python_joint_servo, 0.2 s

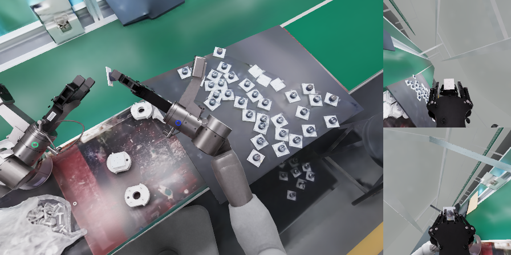R joints 1 13 -8 -108 83 31 15, 476 -41 309, 62 72 32, 50 -4 -87, 19. L joints -51 55 81 -103 -131 -8 -37, 478 38 304, 52 -79 34, -50 5 87, 59. Camera 126 -125 785, 37 -10 -93, -23 -97 1
right.servo_j([0.009, 0.226, -0.139, -1.885, 1.451, 0.535, 0.268])
right.gripper.move(0.019)
left.servo_j([-0.895, 0.965, 1.420, -1.797, -2.292, -0.138, -0.640])
left.gripper.move(0.059)

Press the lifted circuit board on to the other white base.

right.gripper.move(0.000)
left.servo_j([-0.899, 0.945, 1.418, -1.800, -2.289, -0.149, -0.621])
left.gripper.move(0.058)
